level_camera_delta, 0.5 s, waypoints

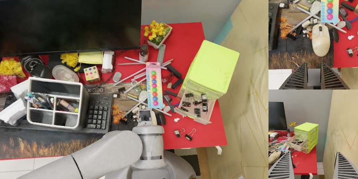R 355 591 -53, -5 38 92, 100 -2 6, 119. L 36 770 58, 2 100 9, 100 -2 4, 36. Camera 841, 0 95 32, 100 0 0

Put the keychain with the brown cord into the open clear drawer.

L432502497492438501495
